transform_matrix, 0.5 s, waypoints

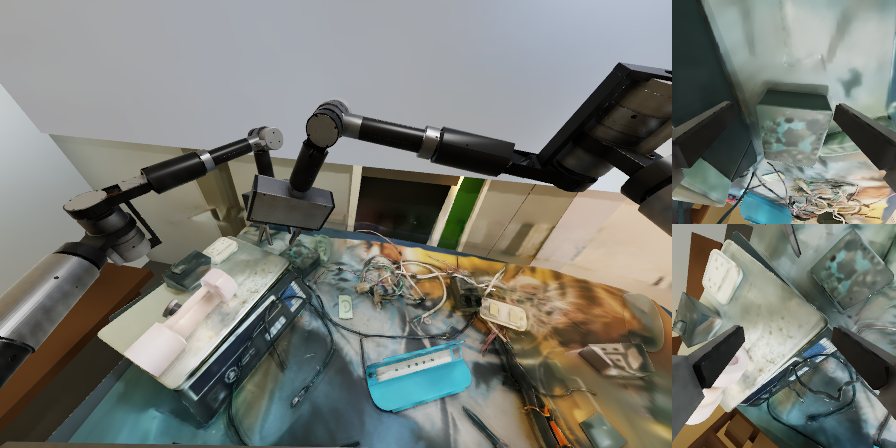R 525 143 205, 12 42 -90, 24 -89 -38, 67. L 666 182 81, -24 -9 -97, 79 -59 -14, 74. Base. Head 0 42. Camera 142 -1 582, 76 1 -65, 1 -100 0
right matrix: 0.964 0.236 0.124 0.525 0.165 -0.893 0.418 0.143 0.209 -0.383 -0.900 0.205; gripper: 0.067
left matrix: 0.557 0.794 -0.243 0.666 0.802 -0.591 -0.094 0.182 -0.218 -0.143 -0.965 0.081; gripper: 0.074
base: 0.000 0.000 0.000
head: 0.000 0.733

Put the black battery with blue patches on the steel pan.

right matrix: 0.841 0.540 0.031 0.582 0.514 -0.815 0.268 0.051 0.170 -0.210 -0.963 0.110; gripper: 0.066
left matrix: 0.557 0.795 -0.243 0.666 0.802 -0.590 -0.094 0.182 -0.218 -0.142 -0.966 0.081
head: 0.000 0.731
